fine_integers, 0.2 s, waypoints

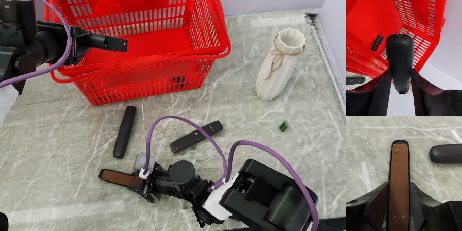R 241 109 18, 25 93 -26, 97 -26 1, 35. L 489 201 298, 75 -17 -64, 62 -14 77, 32. Camera 14 0 870, 44 0 -90, -1 -100 0
24127,10950,1788,-16191,-12452,-12405,3469,48920,20053,29782,18472,14750,7002,3240

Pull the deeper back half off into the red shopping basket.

24136,10972,1789,-16193,-12435,-12400,0,54009,19245,29750,17817,14413,7453,0
